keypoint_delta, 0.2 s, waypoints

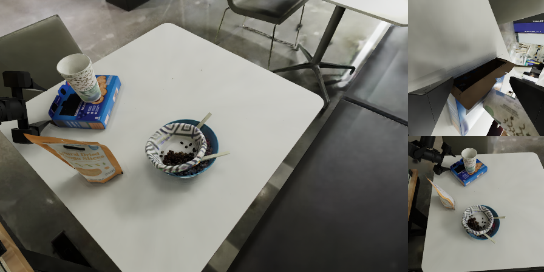R -463 507 460, 19 67 72, 2 -73 68, 85. Camera 572, 0 82 57, 100 0 0

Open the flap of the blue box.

R491510500500504497503497503
